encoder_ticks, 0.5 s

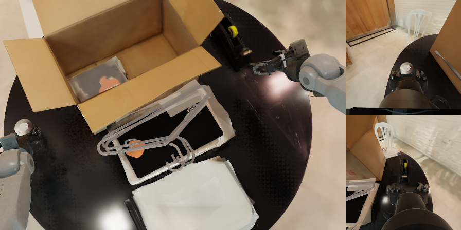R joints 26 11 -84 83 98 -23 5, 595 -521 131, 64 0 -77, 0 -100 0, 89. L joints -13 -63 86 -43 -107 13 -7, 779 257 36, 70 -10 -70, -14 -99 0, 58. Camera 142 51 1294, 33 -18 -93, -47 -88 0
2342,2176,1096,2994,3158,1789,2110,89,1897,1334,3024,1557,826,2190,1968,58

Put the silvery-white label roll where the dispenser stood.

2344,2176,1093,2993,3159,1789,2110,89,1896,1331,3023,1562,825,2199,1970,89
